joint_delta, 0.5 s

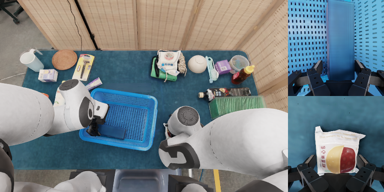R joints 16 9 3 -167 -10 177 64, 304 -133 17, 1 0 -100, -99 -16 -1, 85. L joints -7 3 7 -163 -18 149 65, 279 234 39, -28 -15 -95, -96 8 27, 66. Camera 163 -5 839, 36 4 -93, 11 -99 0

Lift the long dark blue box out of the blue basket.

R463389573486608404430501 L491510466474407606641460
